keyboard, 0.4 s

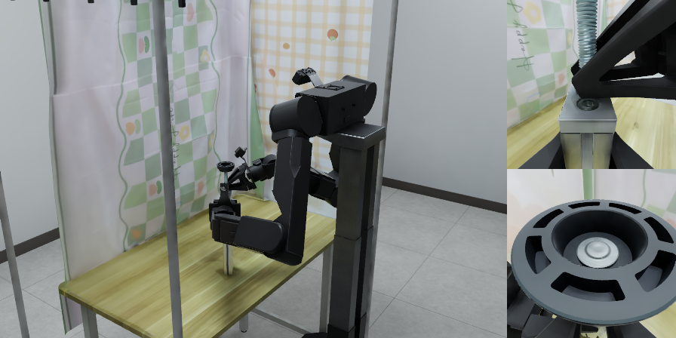R -90 656 1631, -91 39 -15, -16 0 99, 20. L -91 713 1628, 2 0 100, 100 0 -2, 30. Camera 979, 0 34 94, 100 0 0

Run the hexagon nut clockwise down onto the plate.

R> d9 r13 w4 e6 j1 z24 L> x30
